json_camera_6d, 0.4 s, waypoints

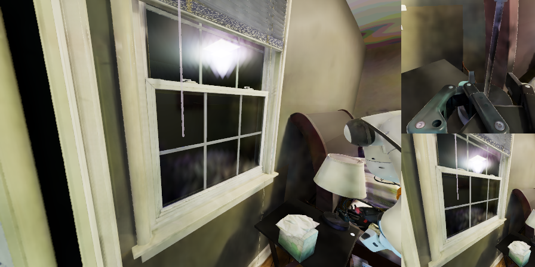R 811 438 792, 13 2 99, 99 3 -13, 50. Camera 706, 0 -98 -20
{"arm": {"position": [0.811, 0.438, 0.792], "rotation": [0.032, -0.999, 0.014, 0.992, 0.030, -0.126], "gripper": 0.050}}

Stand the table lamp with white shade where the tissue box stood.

{"arm": {"position": [0.820, 0.450, 0.825], "rotation": [0.037, -0.999, 0.012, 0.987, 0.035, -0.155], "gripper": 0.051}}
